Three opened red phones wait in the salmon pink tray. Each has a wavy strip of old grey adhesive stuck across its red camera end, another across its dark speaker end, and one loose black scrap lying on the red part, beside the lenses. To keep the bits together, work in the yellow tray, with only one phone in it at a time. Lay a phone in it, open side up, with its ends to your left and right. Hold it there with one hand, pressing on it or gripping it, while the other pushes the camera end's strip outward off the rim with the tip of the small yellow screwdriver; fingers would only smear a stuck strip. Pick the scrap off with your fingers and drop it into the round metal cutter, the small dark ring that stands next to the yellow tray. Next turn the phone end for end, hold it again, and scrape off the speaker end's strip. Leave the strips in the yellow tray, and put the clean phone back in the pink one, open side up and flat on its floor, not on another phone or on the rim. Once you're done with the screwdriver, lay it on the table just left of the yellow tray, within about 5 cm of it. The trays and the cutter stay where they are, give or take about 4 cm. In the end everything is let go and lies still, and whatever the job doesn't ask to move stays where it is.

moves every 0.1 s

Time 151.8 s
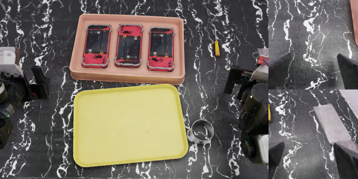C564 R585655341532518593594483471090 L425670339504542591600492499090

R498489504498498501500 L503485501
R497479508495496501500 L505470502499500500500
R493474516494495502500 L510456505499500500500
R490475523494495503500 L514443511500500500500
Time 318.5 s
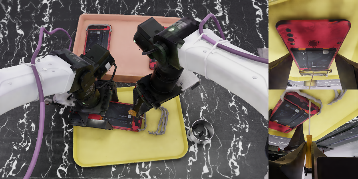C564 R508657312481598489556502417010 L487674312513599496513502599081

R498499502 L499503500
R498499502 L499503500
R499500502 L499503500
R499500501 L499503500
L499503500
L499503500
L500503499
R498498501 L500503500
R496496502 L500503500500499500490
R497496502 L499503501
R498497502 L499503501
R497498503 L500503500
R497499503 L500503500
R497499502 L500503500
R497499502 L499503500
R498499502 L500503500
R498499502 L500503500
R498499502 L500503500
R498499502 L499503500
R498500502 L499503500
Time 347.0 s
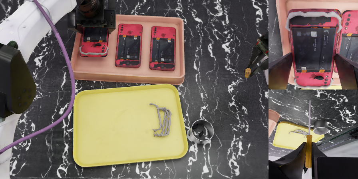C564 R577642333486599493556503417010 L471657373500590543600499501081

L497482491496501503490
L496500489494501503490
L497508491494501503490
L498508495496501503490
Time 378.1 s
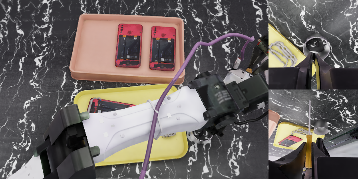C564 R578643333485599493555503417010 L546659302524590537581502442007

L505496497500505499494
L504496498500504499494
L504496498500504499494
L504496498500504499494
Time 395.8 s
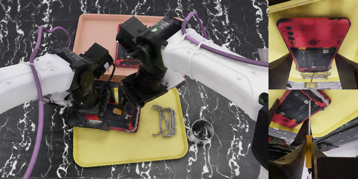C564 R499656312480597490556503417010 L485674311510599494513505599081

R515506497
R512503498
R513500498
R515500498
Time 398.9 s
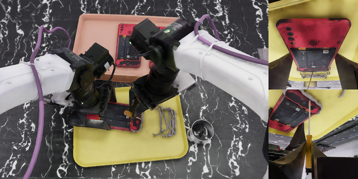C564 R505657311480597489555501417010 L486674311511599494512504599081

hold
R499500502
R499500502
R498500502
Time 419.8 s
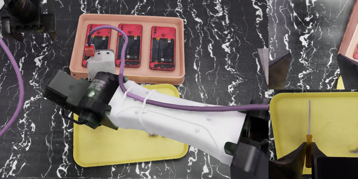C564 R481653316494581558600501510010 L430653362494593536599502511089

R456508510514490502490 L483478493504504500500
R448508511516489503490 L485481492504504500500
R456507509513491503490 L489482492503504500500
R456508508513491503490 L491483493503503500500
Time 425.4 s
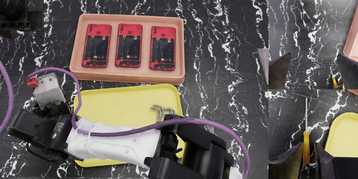C564 R448667315472562574593497538022 L425647360495592539600502508089

R515424499501500504500
R515431499501500505500
R511453499
R508472499
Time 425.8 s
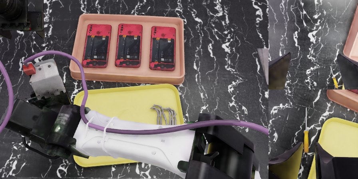C564 R451651315469559574593501538022 L425647360495592539600502508089

R506484499
R505486499
R504485499
R502485499
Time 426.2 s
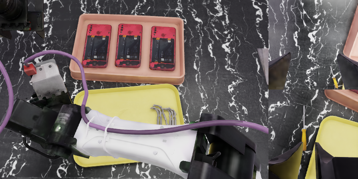C564 R452651314471560574592499538022 L425647360495592539600502508089

R500485500
R499488500
R498493500
R497498500
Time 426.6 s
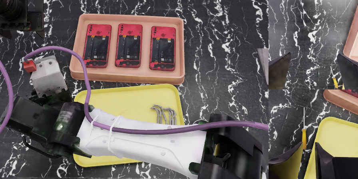C564 R453647314470560574592500538022 L425647360495592539600502508089

R497500501
R497501501
R498501501
R498503500
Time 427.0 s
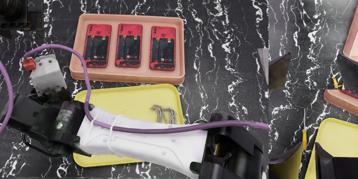C564 R452646315469559574593501538022 L425647360495592539600502508089

R499503499
R499503499
R499503499
R499503499
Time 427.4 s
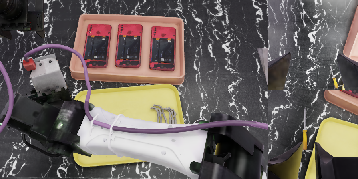C564 R452646314469560574592501538022 L425647360495592539600502508089

R499503500
R499502500
R499502500
R499502500
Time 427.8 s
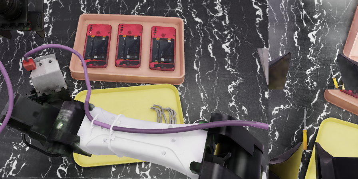C564 R452646314469560574592501538022 L425647360495592539600502508089

R499502500
R500502500
R500502500
R500503500
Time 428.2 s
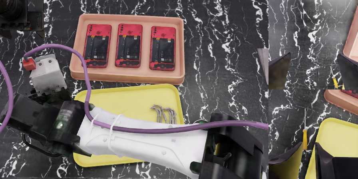C564 R452646314469560574592501538022 L425647360495592539600502508089

R500502500
R500502500
R500502500
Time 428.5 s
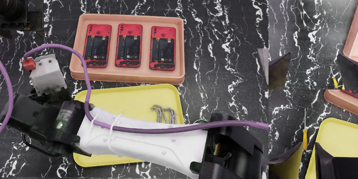C564 R452646314469560574592501538022 L425647360495592539600502508089

R500502500
done
